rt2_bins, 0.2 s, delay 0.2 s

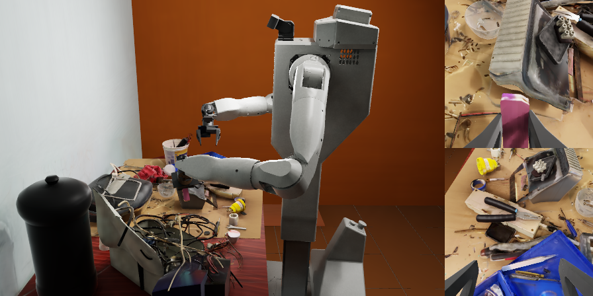R 459 -201 186, -16 81 -56, 98 20 0, 75. L 485 219 142, 20 -68 -71, -93 -35 7, 23. Camera 90 1793 901, 14 -93 -34, -99 -15 0

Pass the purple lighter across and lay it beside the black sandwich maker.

0 128 127 127 123 127 129 39 144 140 117 148 134 130 222
